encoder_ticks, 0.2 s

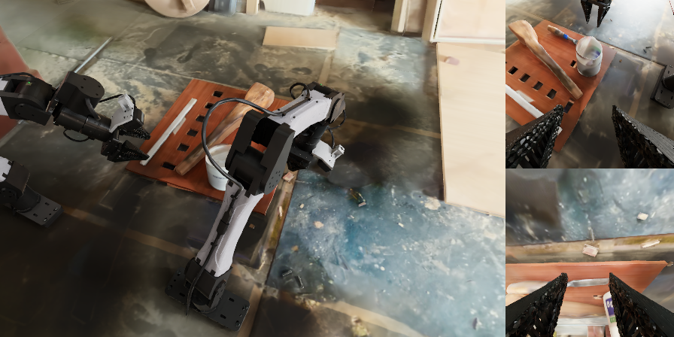R joints -12 130 114 -76 -12 76, 430 -353 87, 1 20 -98, -100 -3 -1, 59. L joints -55 76 60 -29 0 0, 215 -14 207, 40 -58 -71, -82 -57 0, 70. Camera -117 -481 776, 54 27 -80, 43 -90 -1
1912,3524,3345,1180,1916,2910,59,1417,2911,2730,1722,2043,2044,70

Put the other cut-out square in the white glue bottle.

1904,3543,3304,1227,1883,2961,60,1417,2911,2730,1722,2043,2044,70
